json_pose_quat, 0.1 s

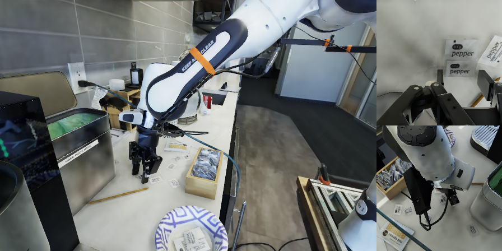R 652 74 14, 11 23 -97, -92 40 -1, 50. Camera 377 469 400, 28 -87 -40, -94 -33 6
{"arm": {"position": [0.652, 0.074, 0.014], "rotation": [0.108, -0.543, 0.830, 0.067], "gripper": 0.050}}

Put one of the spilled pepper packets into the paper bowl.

{"arm": {"position": [0.653, 0.076, 0.013], "rotation": [0.108, -0.548, 0.826, 0.072]}}
